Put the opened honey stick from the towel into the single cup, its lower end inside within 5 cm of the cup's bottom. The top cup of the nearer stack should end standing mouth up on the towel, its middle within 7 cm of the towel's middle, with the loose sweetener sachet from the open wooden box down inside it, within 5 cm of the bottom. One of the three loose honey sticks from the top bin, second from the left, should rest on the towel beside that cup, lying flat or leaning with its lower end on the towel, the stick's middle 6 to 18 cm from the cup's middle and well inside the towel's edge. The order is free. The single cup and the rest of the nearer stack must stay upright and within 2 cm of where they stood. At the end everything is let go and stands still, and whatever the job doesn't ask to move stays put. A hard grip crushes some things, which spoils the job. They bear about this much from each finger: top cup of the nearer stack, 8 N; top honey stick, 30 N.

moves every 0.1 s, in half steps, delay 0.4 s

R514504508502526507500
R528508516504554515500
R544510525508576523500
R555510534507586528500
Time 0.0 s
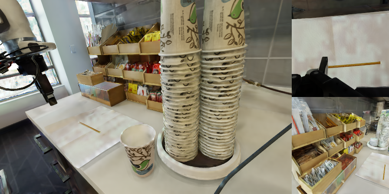C523 R409548366513599494432513572088e343449271

R560510540507592530500
R559510542507592530500
R557510543507594530500
R557508543507594530500
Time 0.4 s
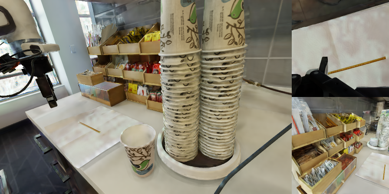C523 R412550367506600494451508587088e344447275

R556508542507594530500
R557506541507592530500
R557506541507592530500
R558506539507592530500
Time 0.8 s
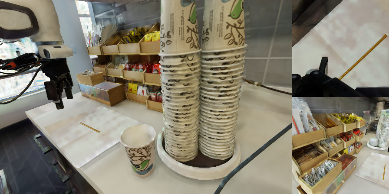C523 R419552371491600500494500600088e352443286

R544504531506566522500
R529500522502540514500
R514496515501520508500
R508492513502510504500
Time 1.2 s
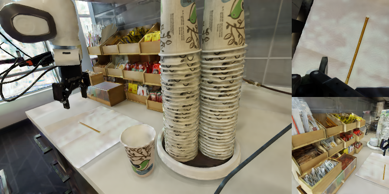C523 R427554376479597511540498592088e359441293

R504490511502506504500
R506490509500506503500
R505492506
R503496502
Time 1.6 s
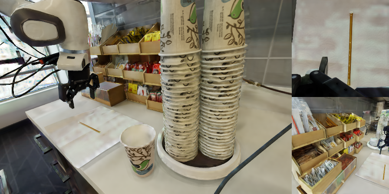C523 R430555378476596517558500582088e364440296

hold
hold
R497500498
hold
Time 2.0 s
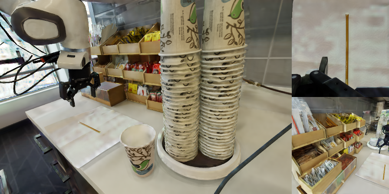C523 R431554379476595518560499580088e364440296

hold
hold
hold
hold
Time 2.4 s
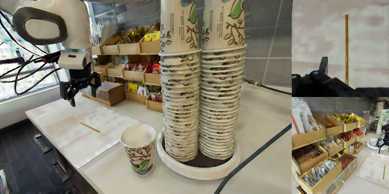C523 R431554379475595518560500580088e365440297

R511526488501498498478
R522552477501498498478
R522552477501498498482
R529570472501498498470
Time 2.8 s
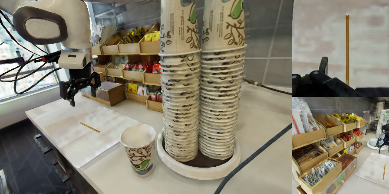C523 R431554379475595518560501580088e365440297

R532580467502498497479
R528566473502498497480
R526570472502498497473
R522566477504498495482
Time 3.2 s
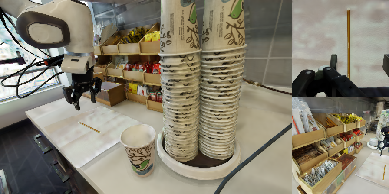C523 R433558377474595518561502580065e367440298

R521564478504498495483
R513562482504496495485
R510556487504496495493
R504548491504496495495
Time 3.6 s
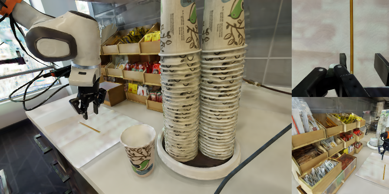C523 R437567374474595517561502579039e373440302

R503540492
R503534492
R503526492
R502524491
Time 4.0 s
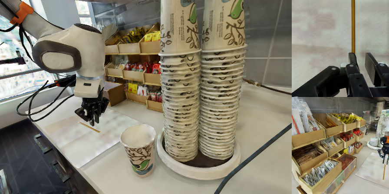C523 R439575372474595518560502580019e378441304

R500524493
R500526493
R500526493
R499520492
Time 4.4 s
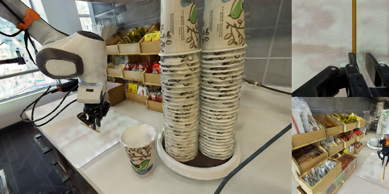C523 R439579372473595518560502580020e381442306

R499516492
R499512492501498496480
R499510492501498496480
R499510492501498496484
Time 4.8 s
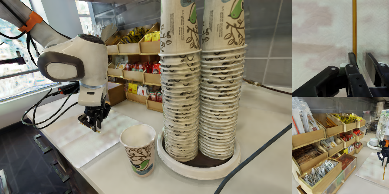C523 R439581372473595518560502580020e383442307

R499510492501498496494
R498510493
R498508493
R498508493
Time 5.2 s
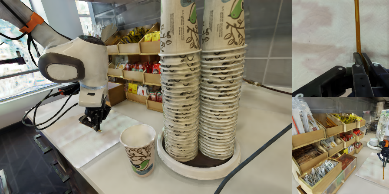C523 R440581372473595518560501580005e383442307

R498508493
R498508493
R498508493
R498508493
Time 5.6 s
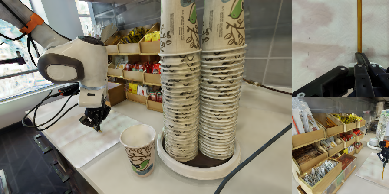C523 R440582372474595519560501580002e383442307

R498508493
R498508493
R498508493
R498508493
R498508493
R498508493
R498508493
R498508493
R498508493
R498508493
R498508493
R498508493
R498508493
R498508493
R499472492
R498436489499498494499
R510400477489498482499
R518372466480496470499
R527362455469498454499
R530366447463498447499
R531376438459498441499
R533388430459500439500
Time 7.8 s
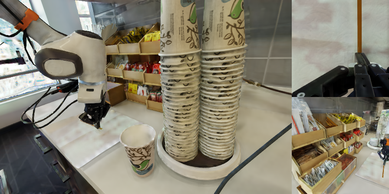C523 R442576371478596517559499581002e379441305

R538394426457500437500
R541394423457500437500
R543394423457500435500
R545392424457502435500
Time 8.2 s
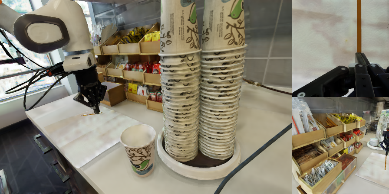C523 R448559367503600501555498584001e363441298

R547390425458502433500
R545388427458500433500
R533414442467502450500
R517442458480504467500
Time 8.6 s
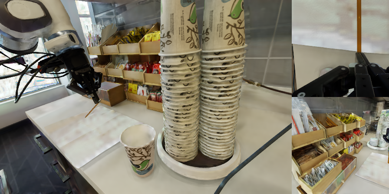C523 R454545359532593482552498586001e349443295

R509464472489504482500
R506474479492504487500
R506478485494504491500
R505480486494504491500
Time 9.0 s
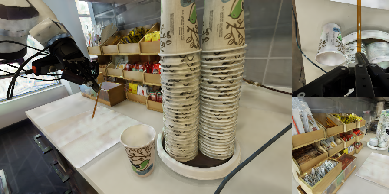C523 R460533352556577468550500587001e338446296

R503484490496504492500
R502486494496502495500
R500492497
hold
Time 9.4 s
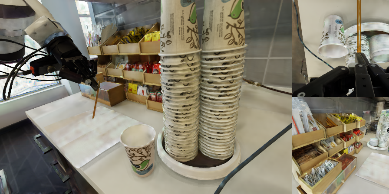C523 R460531350558574466550500586001e335448297

hold
hold
hold
hold
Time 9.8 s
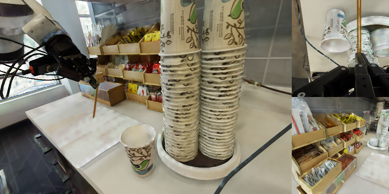C523 R461529349560571464551500586001e334448297

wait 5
R522490484500500497500
R544476465
R562464451498500493500
R552468464
R555464464498496496500
R558460463498494496500
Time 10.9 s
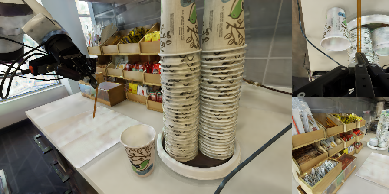C523 R461529347560571463552500586001e333448297

R567452458498494493500
R553462470499494494500
R557464468499494494500
R562466464496494495500
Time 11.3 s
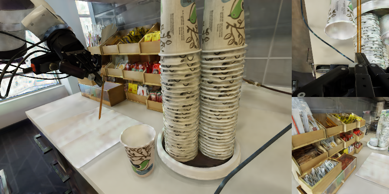C523 R469525340562568461554500584001e334448299

R574464455496494495500
R558472469498494496500
R562478467500494497500
R568480466498494496500
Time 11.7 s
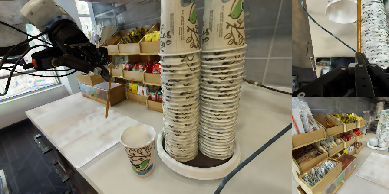C523 R476520333564565460553500585001e335448301

R578478456496494495500
R582502454496494495500
R581526456499494494500
R563534473
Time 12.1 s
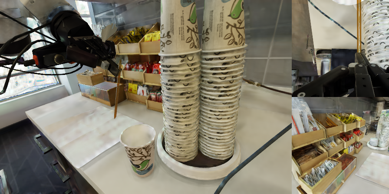C523 R484516326566562458553500585001e337447303

R542558491
R526574509
R514572518
R507584520
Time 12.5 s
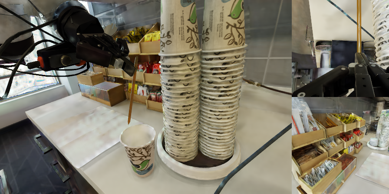C523 R494516317569558457552502585001e343445306

R502586517
R502570514
R500564513
R500556513
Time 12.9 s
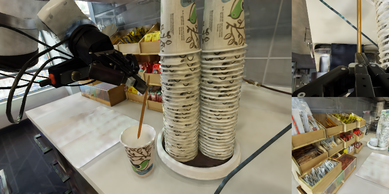C523 R497525315569558457552501585001e350443308

R499552514
R499540514
R499536514
R500530513
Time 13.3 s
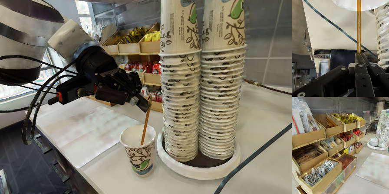C523 R497535316569558457552502585001e356442310

R500528513
R499528512
R498528513
R498530513
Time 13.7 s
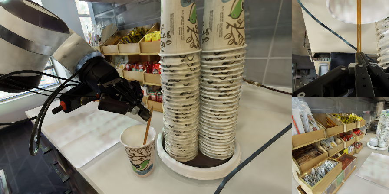C523 R497540316569558457552501585001e360442310

R499528512
R497522510
R498516509
R498510509503498500526
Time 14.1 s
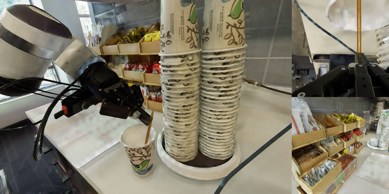C523 R497543316569558457552501585001e362442310

R500508510503498500526
R498506509503498500522
R498506509503498500512
R498506509
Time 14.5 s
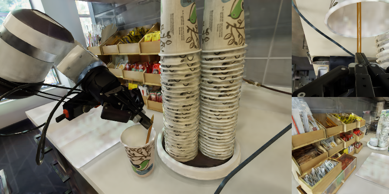C523 R497546316569558457552501586003e363441310

R498506506
R499504504
hold
hold
